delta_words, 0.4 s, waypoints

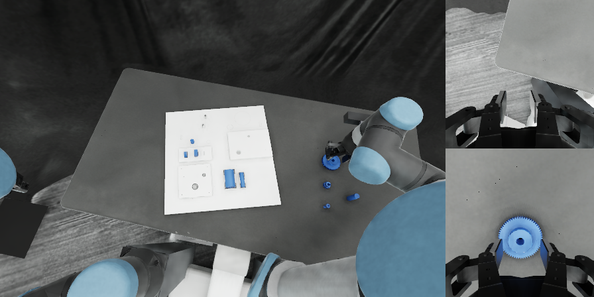R 387 707 253, -1 100 0, 98 1 -18, 44. L -468 490 105, 0 100 0, 100 0 9, 29. Camera 758, 0 93 37, 100 0 0

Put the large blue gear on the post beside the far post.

R left 2 down 20 away 1 open 1 L right 0 tipaway 0 open 1
